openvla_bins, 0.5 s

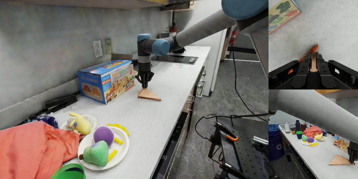R 67 -27 855, 5 89 45, 90 -24 37, 9. Camera 402, -5 -89 -46

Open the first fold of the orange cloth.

128 128 128 128 128 128 0
